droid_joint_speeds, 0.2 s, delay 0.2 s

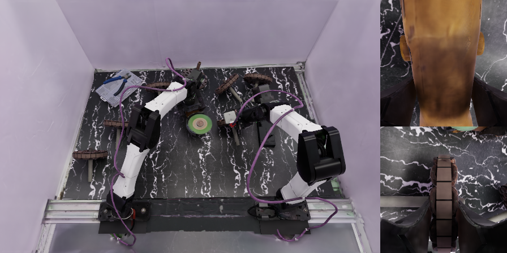R joints 13 94 61 -30 -40 -92, 355 -139 99, 20 70 -68, 85 23 48, 29. L joints -31 139 123 -58 -10 -49, 442 36 34, 31 -1 -95, 31 -94 11, 65. Camera -175 19 951, 51 3 -86, 0 -100 -3

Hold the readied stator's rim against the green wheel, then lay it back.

[-0.05, 0.13, 0.38, -0.49, 0.07, -0.01, 1.00, 0.00, -0.02, -0.02, 0.00, 0.00, 0.00, 0.73]
